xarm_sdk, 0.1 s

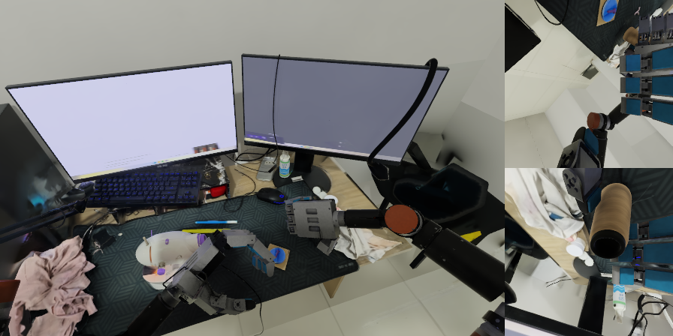R 607 -208 78, 64 -55 -53, -66 -75 -1, 31, tips -99 -61 139, -103 -117 138, -66 -115 124, -43 -136 124. L 335 2 225, -34 -77 -54, 92 -40 -2, 52, tips -102 61 138, -107 128 140, -78 141 138, -49 152 132. Base. Camera 128 1 743, 75 1 -66, 0 -100 -1
right.set_servo_cartesian([606.5, -207.5, 78.4, -178.7, -57.7, -42.3])
right.set_gripper_position(186)
right.move_thumb(-98.7, -60.9, 139.0)
right.move_index(-103.4, -117.4, 138.5)
right.move_middle(-65.9, -115.5, 124.1)
right.move_ring(-43.0, -135.8, 124.0)
left.set_servo_cartesian([335.1, 2.0, 224.9, -177.6, 57.3, 68.7])
left.set_gripper_position(303)
left.move_thumb(-102.0, 61.4, 138.1)
left.move_index(-107.1, 128.0, 140.3)
left.move_middle(-78.3, 140.9, 137.6)
left.move_ring(-49.1, 152.2, 132.3)
base.move(0.0, 0.0, 0.0)

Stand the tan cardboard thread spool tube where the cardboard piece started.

right.set_servo_cartesian([608.6, -207.7, 77.6, -178.6, -57.6, -42.8])
right.set_gripper_position(176)
right.move_index(-103.6, -117.6, 138.6)
right.move_middle(-65.5, -114.8, 123.6)
right.move_ring(-43.1, -136.1, 124.2)
left.set_servo_cartesian([335.1, 1.9, 225.1, -177.6, 57.3, 68.6])
left.set_gripper_position(322)
left.move_thumb(-102.3, 61.7, 137.9)
left.move_index(-106.6, 127.2, 140.0)
base.move(-0.1, 0.1, 0.0)
